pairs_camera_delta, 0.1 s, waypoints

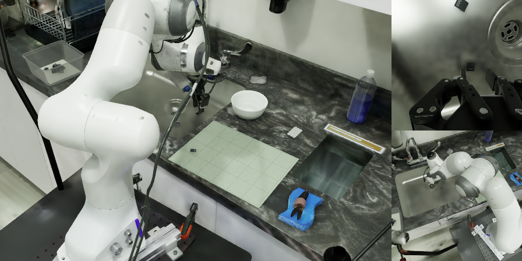R 11 -90 1619, 5 77 64, -48 -54 69, 41. Camera 830, 1 -78 -63

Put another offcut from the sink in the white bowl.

position x=-1 y=+2 z=-2 rotation rx=+0.0 ry=+0.0 rz=+0.8 grip=-1
